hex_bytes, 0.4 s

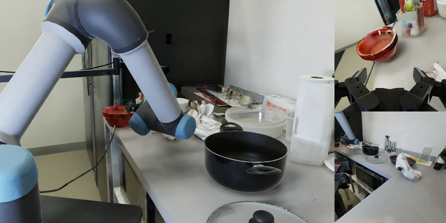R -117 362 1222, -40 49 77, 90 36 24, 85. Camera 455, 0 27 96, 100 0 0

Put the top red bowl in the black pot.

9ED7DFA517668B5816004
